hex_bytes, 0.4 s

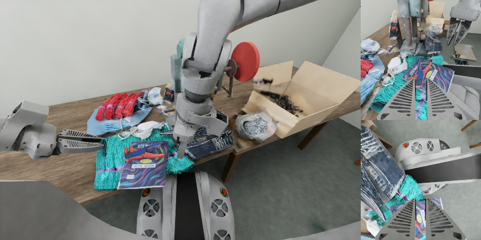R 2 426 305, -15 99 3, -23 0 -97, 22. L -283 388 316, 65 65 40, 53 0 -85, 26. Base. Camera 532, 0 67 75, 100 0 0

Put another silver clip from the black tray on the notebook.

done
